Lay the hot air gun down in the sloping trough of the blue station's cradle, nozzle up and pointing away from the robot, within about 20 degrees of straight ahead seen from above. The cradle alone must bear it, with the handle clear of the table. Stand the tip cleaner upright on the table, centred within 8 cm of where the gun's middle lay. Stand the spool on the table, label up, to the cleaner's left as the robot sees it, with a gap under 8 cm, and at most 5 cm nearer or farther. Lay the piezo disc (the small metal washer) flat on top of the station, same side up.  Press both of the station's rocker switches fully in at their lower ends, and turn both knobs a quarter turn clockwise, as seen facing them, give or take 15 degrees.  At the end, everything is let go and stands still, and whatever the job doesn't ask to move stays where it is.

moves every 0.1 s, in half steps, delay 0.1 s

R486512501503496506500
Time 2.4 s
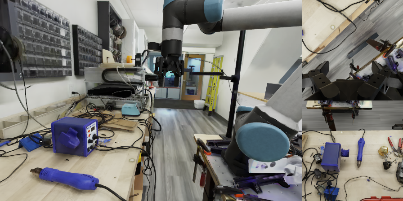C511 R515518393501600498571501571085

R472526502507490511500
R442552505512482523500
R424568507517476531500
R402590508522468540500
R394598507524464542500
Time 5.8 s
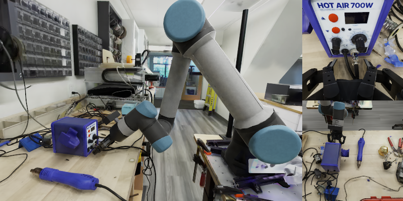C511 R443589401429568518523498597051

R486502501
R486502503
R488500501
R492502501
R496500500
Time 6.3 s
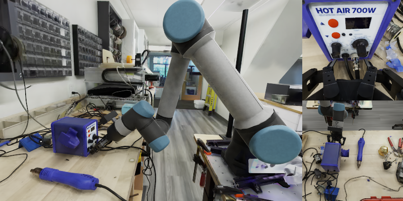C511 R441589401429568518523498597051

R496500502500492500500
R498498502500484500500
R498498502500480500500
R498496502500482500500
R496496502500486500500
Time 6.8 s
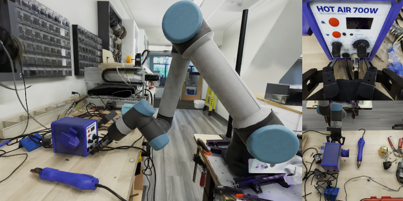C511 R440589401428569511514499599051

R498496502500488502500
R514486499502498502500
R532476495502508502500
R540468497516512501500
R536466501530510499500
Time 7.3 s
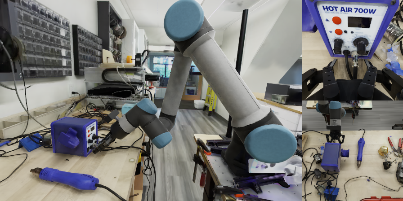C511 R444587401428568511512497599051

R523466508556504499500
R513466513570500498500
R505468514578496497500
R505470514574496498500
R503478510558496499500
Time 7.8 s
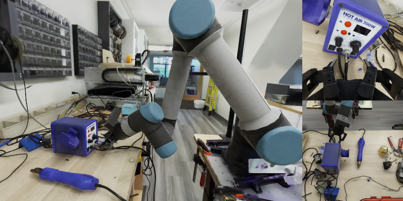C511 R448580403429557542513453587051

R503484508542498498500
R500492504520498498500
R500498500508500499500
hold
hold
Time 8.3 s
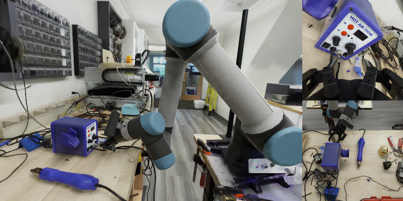C511 R449578404429546553511433573051

hold
hold
R490500503500500500476
R480500504500500500476
R474500504500500500478
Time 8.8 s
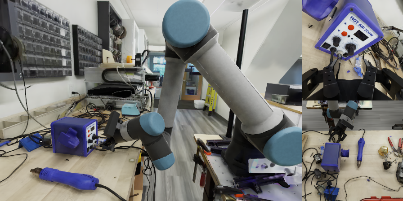C511 R448578405429546553512433573041

R472502504500500500493
R474502504
R476502504
R488502503
R494502501
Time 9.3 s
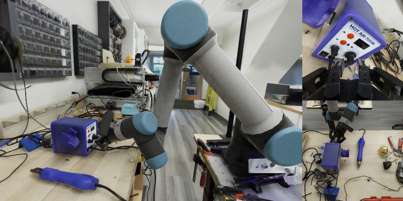C511 R442577405429546553512433573027

hold
hold
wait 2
R500502500500500500473
R500502502500500500473
R500500500500500500475
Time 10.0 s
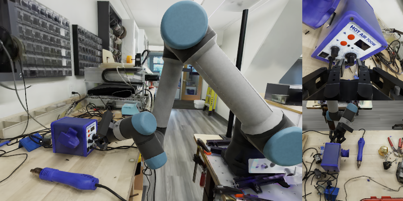C511 R442578405429546553512433573020

R500500500500500500484
R500500500486500501484
R500500500472498504484
R500500500450498506490
R500500500439500509490
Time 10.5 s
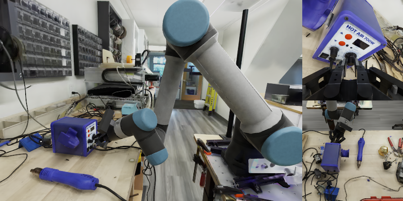C511 R442578406428550548512442580016

R502500500429500510490
R502500500429500510490
R502500500429500510490
R502500500429500510490
R502500500427500510490
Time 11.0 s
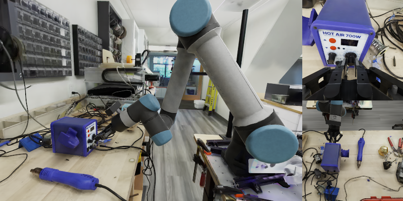C511 R442578406423561517515492599016

R502500500427500510490
R502500498427500510490
R502500500429500510490
R502500500431500510490
R502500500433500510490
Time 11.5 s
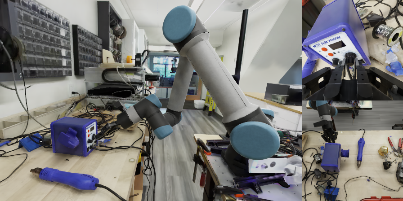C511 R442578406418554482513548586016

R500500500447502509490
R500500500460500505490
R500500500482500504490
R500500500494500501490
hold
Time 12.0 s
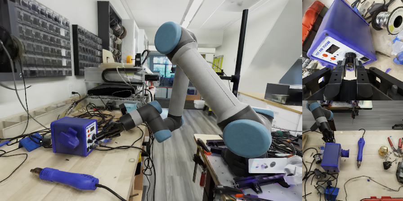C511 R442578405415541466510575566016

hold
hold
hold
R500500500500500500514
R502498500500500500511
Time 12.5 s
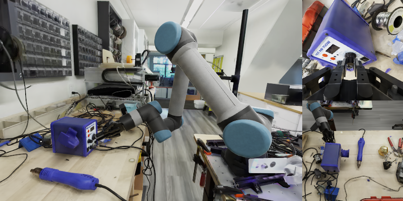C511 R442578405415541467510574566016

R518500496502500500511
R534500495
R535498491520502498500
R525496490536500495500
R511494485563500490500
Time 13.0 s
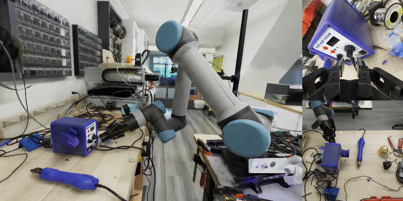C511 R447578404416545470512570571027

R504496482579498489500
R500494478591500488500
R500496480593500486500
R498494480593500486500
R496494480593498486500
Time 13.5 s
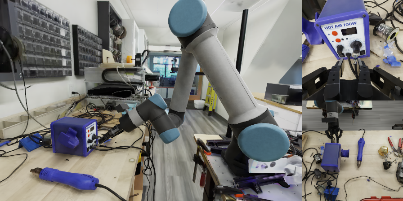C511 R448579400422562505516512598027

R492494481593498488500
R490496481593498486500
R488498481589500486500
R488496481583500487500
R481498488561500491500
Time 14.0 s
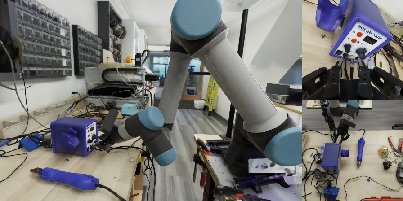C511 R446578396428551548513442581027

R473498494544498494500
R468500501520498498500
R466500501508498499500
R478500502
R490500501
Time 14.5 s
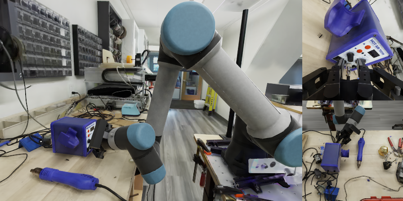C511 R441578396430540559510423563027

hold
hold
hold
R500500500500500500473
R500500500500500500473
R500500500500500500475
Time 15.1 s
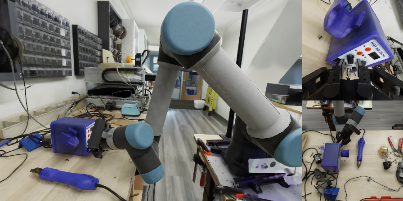C511 R440578396429540559510423564019

R500500500500500500488
R500500500486500503487
R500500498474500504487
R500500498451500508490
R500498498439500509490
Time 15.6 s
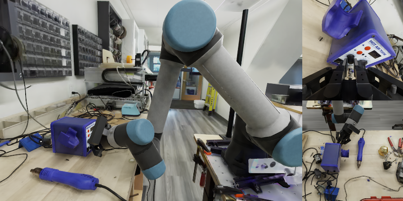C511 R440578396429544554511431571013

R500498498429500510490
R500498500429500510490
R500498500429500510490
R500498500427500512490
R500498500429500510490
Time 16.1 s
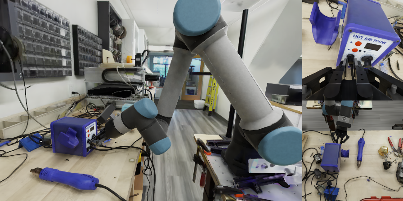C511 R440578396424560525515479597013

R500498500427500510490
R500498500429500510490
R502498500427500512490
R500498500431500512490
R500498500433500510490
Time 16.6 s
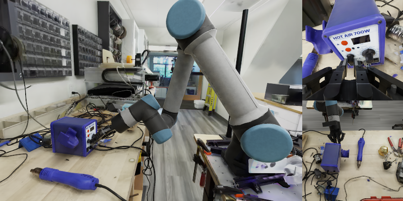C511 R440578396419558490514536592013

R500498500449500508490
R500498500462500505490
R500498500482500504490
R498498500492500501490
hold
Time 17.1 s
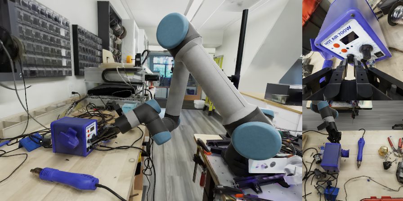C511 R440578395416548473512564576013

hold
hold
hold
R500498500500500500515
R500498500500500500515
R516498499500502500515
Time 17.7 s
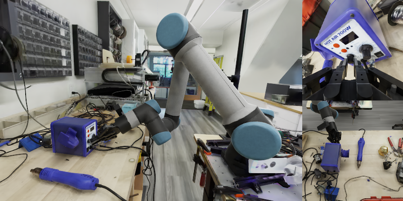C511 R440578395416548473512564576017

R534498495500502500506
R553498491507498489500
R559498491512494477500
R571496490522488456500
R579496487527486443500
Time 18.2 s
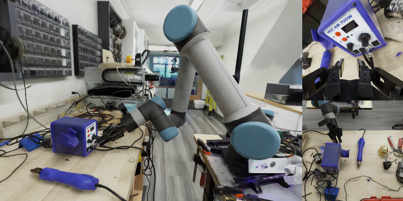C511 R449578394422557474517560579027

R591498484534482433500
R595504484536480429500
R595512486536480429500
R591514486534480429500
R579516489529484439500
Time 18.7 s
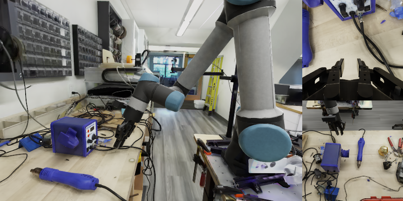C511 R469579391467593485528524593027

R567512490526484450500
R546510494517490466500
R532506495512492475500
R516504497505498488500
R508502497504498496500
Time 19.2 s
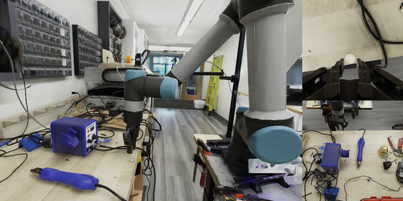C511 R481582389499600499523501597027

hold
hold
R504502500
R504502500
hold
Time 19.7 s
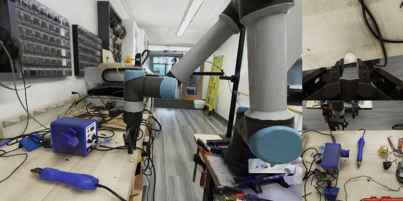C511 R482582389500600500523500597027

hold
hold
R500500500500488500513
R500500498500476500513
R500500498500456500512
R500500498500444500500
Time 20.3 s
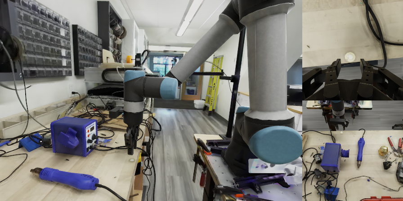C511 R482582389500600500513500599040

R500502498500440500500
R500504498500442500500
R500514498500460500500
R500524500500474498500
R500540500500492498500
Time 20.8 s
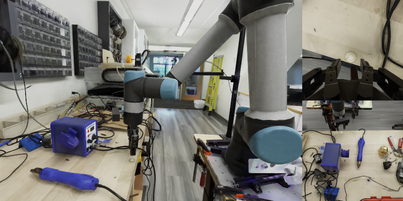C511 R482583389500600500473500596040

R502548500
R502540498
R502526498
R500516500
R500514500
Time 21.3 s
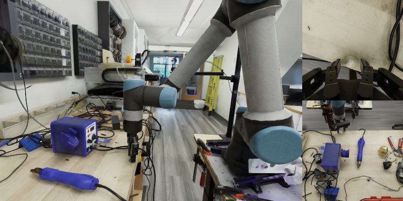C511 R482590389500600500471500596040

R502510500
R502506500
R502504500
hold
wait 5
R500500500500500500460
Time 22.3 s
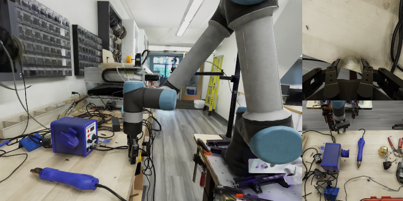C511 R482592389500600500471500596040

R500500500500500500460
R500500500500500500462
R500498500500500500476
R500498500500500500475
R500498500500500500475
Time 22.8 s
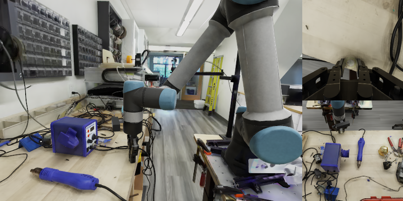C511 R482591389501600500471500596025

hold
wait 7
R500480500500502500490
R500460500500504500490
R500420500500512502490
R500396500500518502490
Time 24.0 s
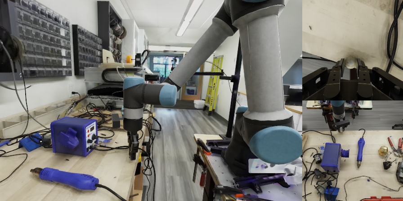C511 R482587389501600500473500596025

R488382503500524500490
R477388508500524500490
R443406515500524500490
R420420521500524500490
R388444528500526500490
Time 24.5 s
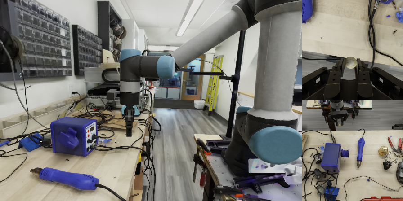C511 R476563391500600500490500599025

R376458533500526500490
R366470534500526500490
R366472534498524500490
R370476531498524498490
R374478531498522498490
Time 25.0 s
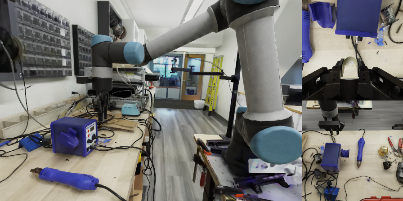C511 R447552398500600500510500600025

R398494525500518498490
R419510519500512500490
R453532510
R468540507
R486538501
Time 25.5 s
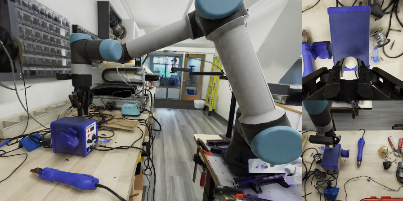C511 R428552403500600500520500598025

R494526499
R498514498
R500512498
R500510498
R500508498
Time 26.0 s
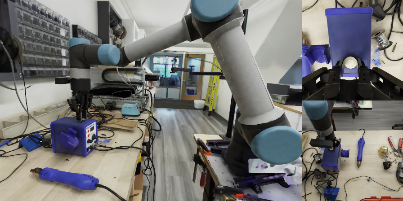C511 R427555403500600500520500598025

R502508498
R502508498
R500506500
R500504500
hold
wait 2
